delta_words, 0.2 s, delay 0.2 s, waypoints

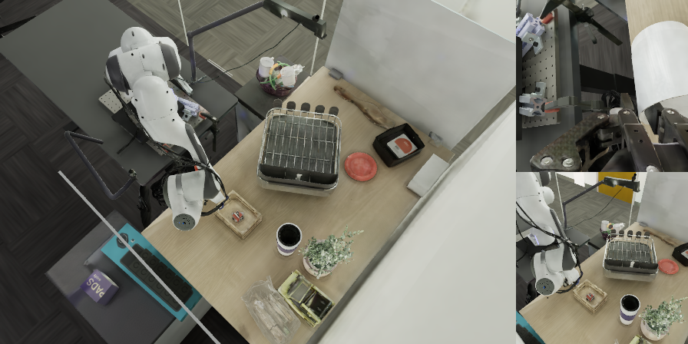R -231 1406 656, -1 68 74, 51 64 -58, 19. Camera 1687, 0 90 45, 100 -1 0

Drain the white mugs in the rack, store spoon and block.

R left 5 down 19 near 15 tipaway 0 open 9
